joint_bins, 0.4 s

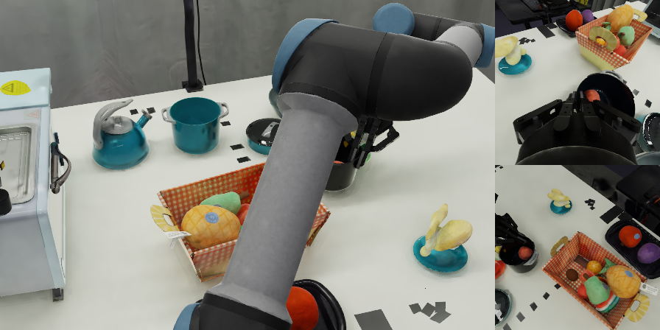R joints -221 -34 52 -67 -85 -184, 584 -308 74, -43 49 -76, 66 74 11, 8. Camera -411 234 915, 76 -24 -61, -30 -95 0

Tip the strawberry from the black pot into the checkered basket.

128 127 130 126 128 128 0
